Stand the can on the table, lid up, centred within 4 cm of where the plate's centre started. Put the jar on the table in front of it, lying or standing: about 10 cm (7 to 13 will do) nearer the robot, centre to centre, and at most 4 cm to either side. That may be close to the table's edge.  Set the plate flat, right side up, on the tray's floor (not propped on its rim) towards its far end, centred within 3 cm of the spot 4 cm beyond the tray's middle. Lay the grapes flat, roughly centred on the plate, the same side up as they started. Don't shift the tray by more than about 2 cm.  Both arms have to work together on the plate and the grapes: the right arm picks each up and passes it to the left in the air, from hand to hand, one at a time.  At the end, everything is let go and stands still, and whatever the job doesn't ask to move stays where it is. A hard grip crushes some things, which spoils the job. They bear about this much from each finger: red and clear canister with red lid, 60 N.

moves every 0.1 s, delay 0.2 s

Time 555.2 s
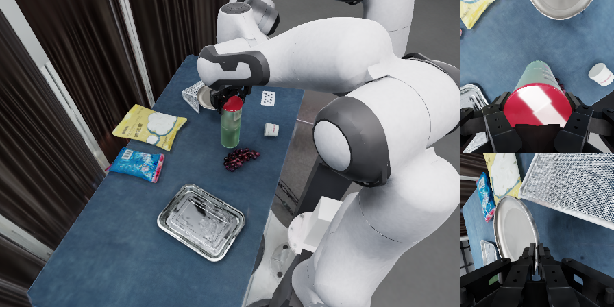C556 R495713477455568442541574554003e577588446 L502684421497600501584502555064e553580319

R492485502497500503497 L518510545499495496490
R492485501498499503497 L517512545499495497490
R494486502498499502497 L518517545499497497490
R496490501 L517520541498498497490
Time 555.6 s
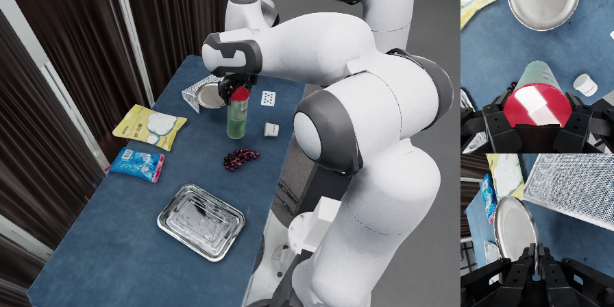C556 R494711477454566441540575552003e577588446 L507684432497600501581501559064e548583325

R499495500 L514521537498499497490
L511519530498499497490
R501500498 L508517526499499497490
R501500498 L506515521499499497490
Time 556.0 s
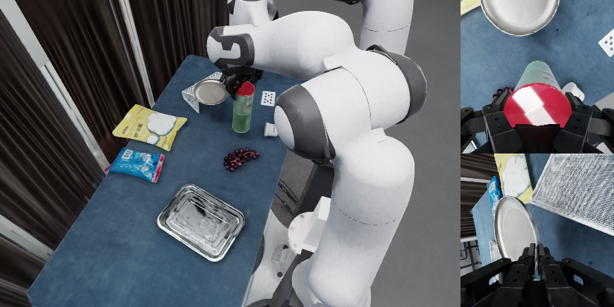C556 R492709478453564440538577552003e577588446 L512689441498600501581501559064e543586330

L504514519
L504513517
L504513516
L504512515
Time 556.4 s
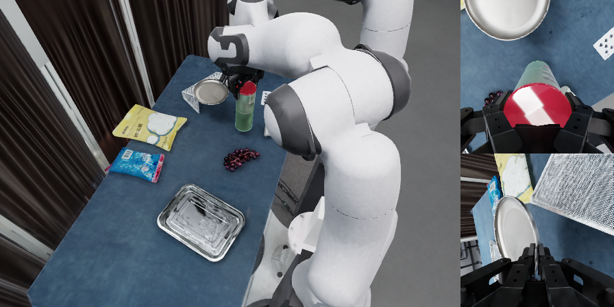C556 R492709478453564439538577551003e577588446 L513692444499600501580500560064e540588334

L504512515
L503512515
L502511513
L502509512
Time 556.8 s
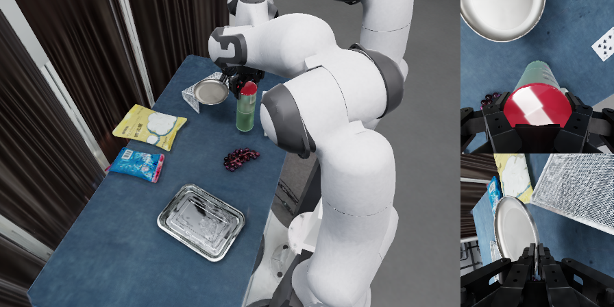C556 R492709478453564439539577551003e577588446 L514693446499600501580500560064e539589335

L501508511
L501507510
L501506510
L501506509
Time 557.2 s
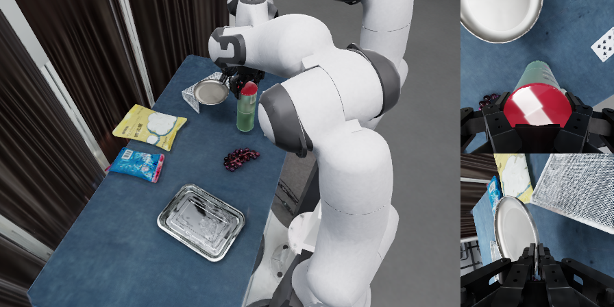C556 R492709478453564439539577551003e577588446 L514694446500600501580500560064e538590336

L501506508
L501505506
L500503503
hold
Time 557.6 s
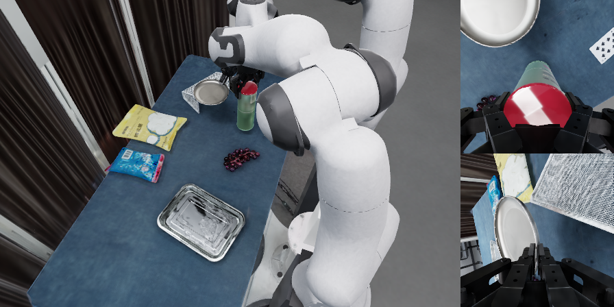C556 R492709478453564439539577551003e577588446 L514696448500600501580499560064e538591338

L499498499
L500497498
L500498497
L501498497
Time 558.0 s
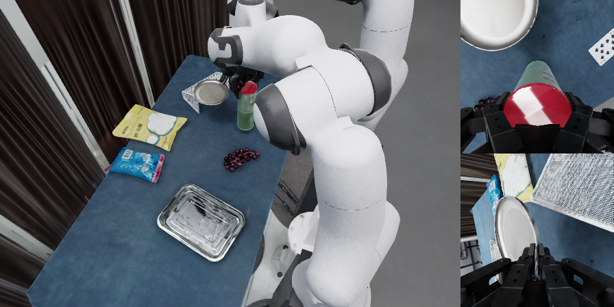C556 R492709477453564439539577551003e577588446 L514696449501600501580499560064e537592339

L501499497
L501498497
L501498498
L501498498
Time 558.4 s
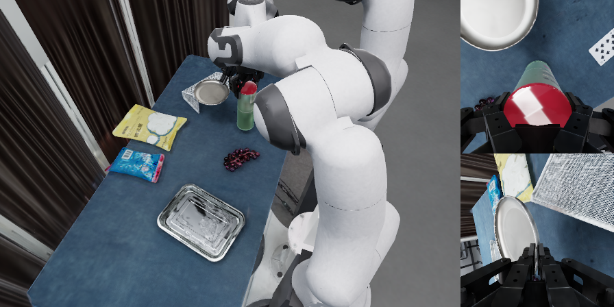C556 R493709478453564439539576551003e577588446 L514696449501600500580499560064e537592339

L500498498
L500499498
hold
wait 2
L501501498
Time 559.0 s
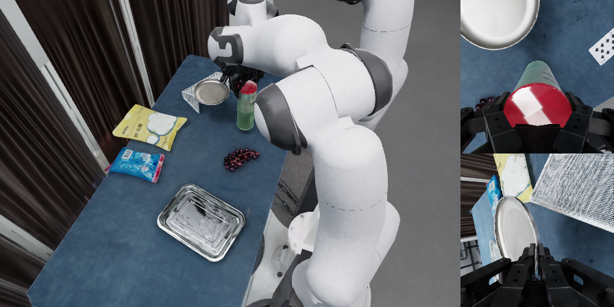C556 R493709478453565440539576551003e577588446 L514696449500600500580500560064e537592339

L501503500
L501506501
L501511504
L500515506
L500518508
L499519509
L499517509
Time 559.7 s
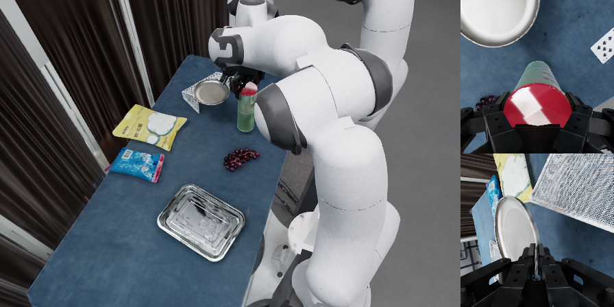C556 R493709478453565440539576551003e577588446 L515697448500600499580501560064e537592339

L499514510
L498510510
L498508510
L499507510
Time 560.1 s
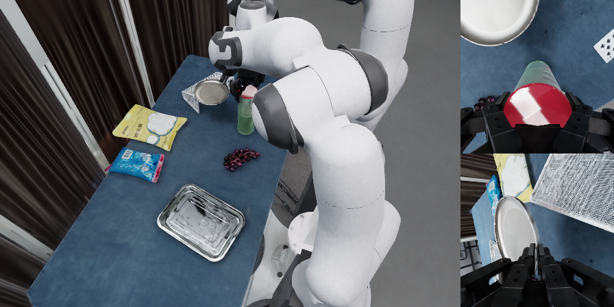C556 R493709478453565440539576551003e577588446 L515700448500600498580501560064e536593340

L499506510
L499506510502499500521
L499506508502499500521
L499505506501500500521
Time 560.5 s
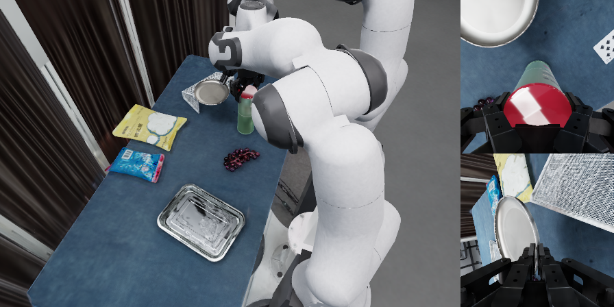C556 R493709478453565440539576551003e577588446 L515701449500600499580501560064e536593340

L499503505501500500514
L499501503500500500506
L499500502
hold
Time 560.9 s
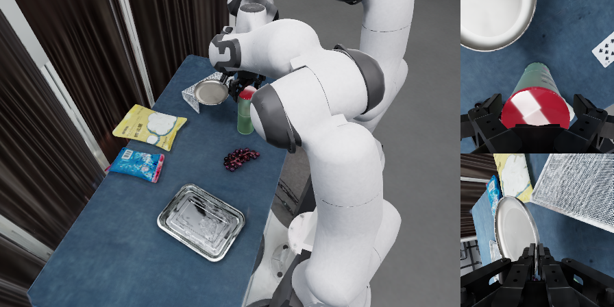C556 R493709478453565440539576551003e577588446 L515702450500600500580500560085e536594341

hold
hold
hold
hold
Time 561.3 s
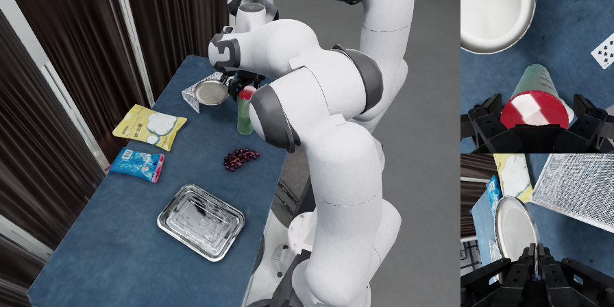C556 R493709478453565440539576551003e577588446 L514702451500600501580500560085e535594341

hold
L500491498500500499500
L500483499502499498500
L495470498505498494500
L490458495509496489500
L476461492512495485500
L464468489515495484500
L467481489513497487500
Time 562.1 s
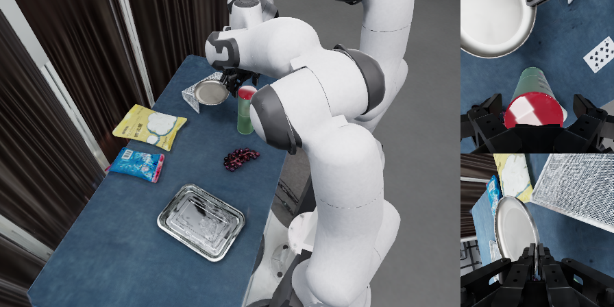C556 R493709478453565440539576551003e577588446 L511694453507600507577490563085e535593339

L466494490514497486500
L468502492515497485500
L474505495515497486500
L470511496516496486460
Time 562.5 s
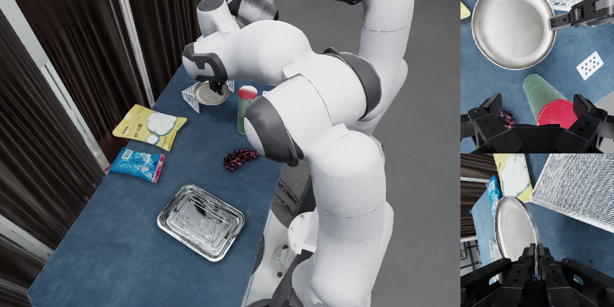C556 R493709478453565440539576551003e577588446 L498690450519596519571473565085e531592333

L468516498517496485460
L472516499516496487460
L469518499517496486460
L468517501517495486466
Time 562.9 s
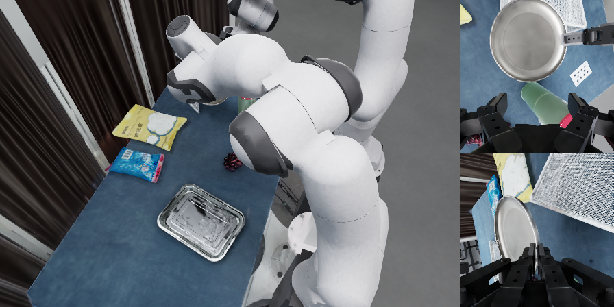C556 R493709478453565440539576551003e577588446 L488693447530590532563456564064e524595330

L469515503517495486475
L470512505516496488484
L474508506514496490492
L479505508513497492500
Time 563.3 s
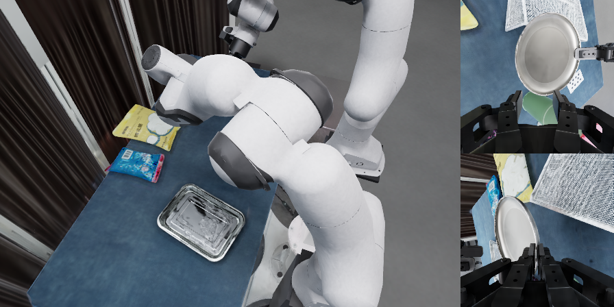C556 R493709478453565440539576551003e577588446 L479700445539581544553441561030e515600328

L484501508512497493500
L488499508511498494500
L490497506509498495500
L492496505508499496500
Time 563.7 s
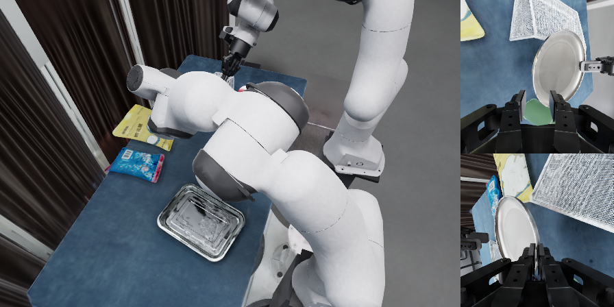C556 R493709478453565440539576551003e577588446 L473704446543575551547434558030e508605326

L493495505508499496500
L493495504508499496500
L492496503508499495500
L493496502507499496500
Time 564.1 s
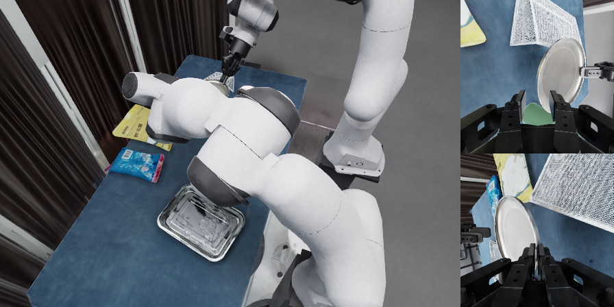C556 R493709478453565440539576551003e577588446 L470705446544572554544431557030e506608326

L496494502507500497500
L499492502506500497500
L501491503506500498500
L501491503505500498500
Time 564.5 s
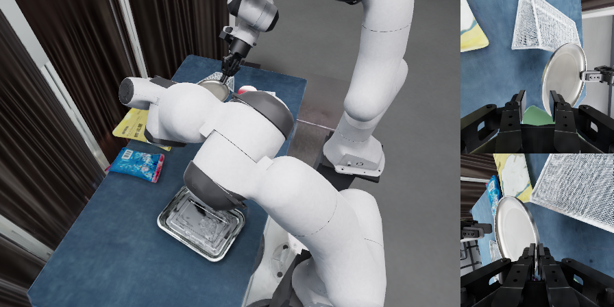C556 R493709478453565440539576551003e577588446 L468706446544570556542429556030e504609325

L501491502505500498500
L500493501504500498500
L500496499
L501499498
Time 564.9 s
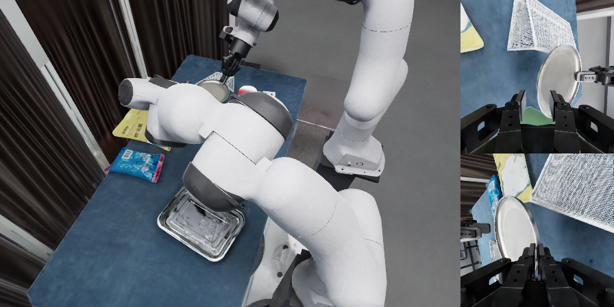C556 R493709478453565440539576551003e577588446 L469704447545568558541426554030e504609325

hold
L502501500
L502501500
hold
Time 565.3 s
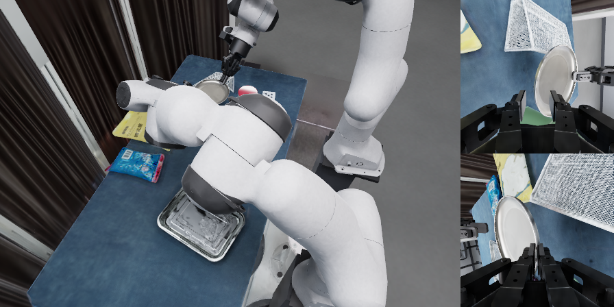C556 R493709478453565440539576551003e577588446 L468703447546566559541425552030e503610324

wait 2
L502503501
L503506503500500501500
L507512508501500501500
L509517513503500501500
L509519516503499502500
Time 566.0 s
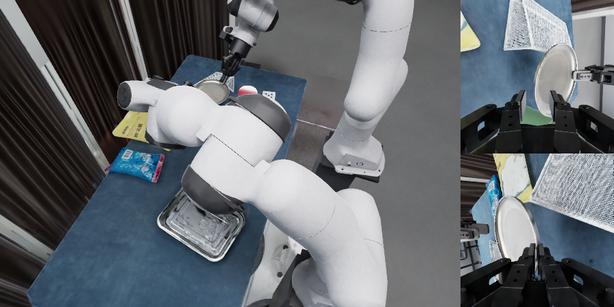C556 R493709478453565440539576551003e577588446 L470704447547566559541425552030e503610324

L507520517503499502500
L503515513502499502500
L499509510502498502500
L496504507502498502500
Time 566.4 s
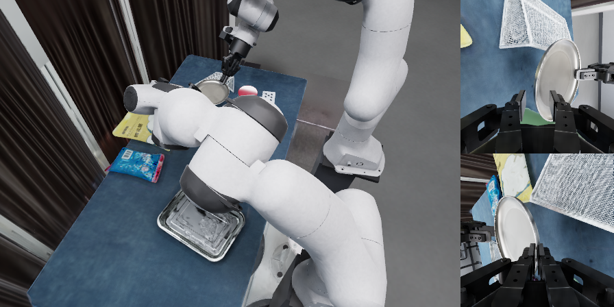C556 R493709478453565440539576551003e577588446 L473709450548564560541423550030e502612326

L494501506501498503500
L494501505501498503500
L494501505501498503500
L496501504500498502470
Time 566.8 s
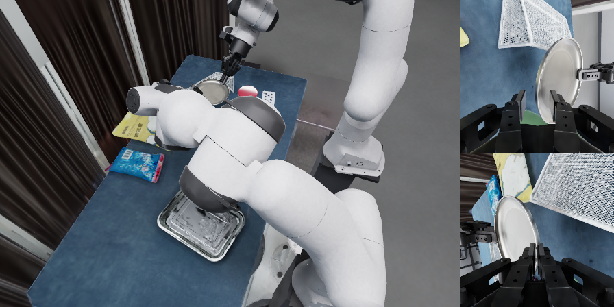C556 R493709478453565440539576551003e577588446 L473710451547564560541423549030e502613326

L498501503500499501470
L500501502500500500474
L500501501500500500482
L499501501500500500491
